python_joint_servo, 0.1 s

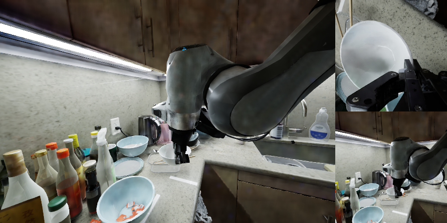R joints 21 0 0 -134 -32 146 -14, 539 163 343, 34 -19 -92, -81 45 -39, 5. Camera 261 405 571, 79 -59 -15, -60 -80 -5
arm.servo_j([0.368, 0.008, -0.005, -2.345, -0.552, 2.556, -0.250])
arm.gripper.move(0.005)

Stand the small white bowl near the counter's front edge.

arm.servo_j([0.372, 0.022, -0.006, -2.326, -0.563, 2.550, -0.230])
arm.gripper.move(0.000)
